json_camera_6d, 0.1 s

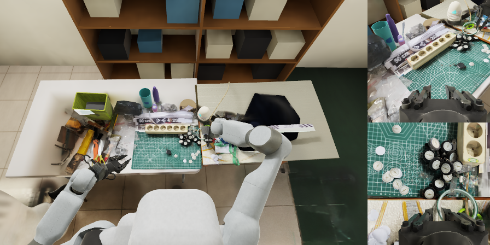R 135 109 1335, -17 29 94, -8 -96 28, 20. L -305 193 1120, 44 -22 87, 74 64 -21, 31. Camera 1292, 1 -44 -90
{"right": {"position": [0.135, 0.109, 1.335], "rotation": [-0.982, 0.025, -0.188, -0.077, -0.957, 0.280], "gripper": 0.020}, "left": {"position": [-0.305, 0.193, 1.120], "rotation": [0.508, -0.738, -0.445, 0.741, 0.637, -0.213], "gripper": 0.031}}

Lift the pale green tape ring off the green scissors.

{"right": {"position": [0.131, 0.112, 1.346], "rotation": [-0.981, 0.025, -0.193, -0.079, -0.957, 0.278], "gripper": 0.020}, "left": {"position": [-0.283, 0.180, 1.133], "rotation": [0.577, -0.688, -0.441, 0.655, 0.712, -0.254], "gripper": 0.030}}
